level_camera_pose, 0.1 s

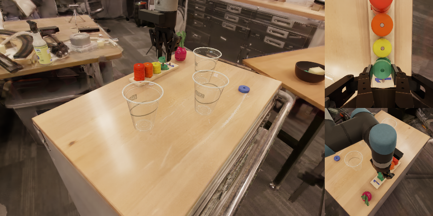R 15 284 684, 0 100 -1, -73 1 68, 33. Camera 349, 2 61 79, 100 -4 0
R504571421500600499427501568033

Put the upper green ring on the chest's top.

R504564414500600500427500569000
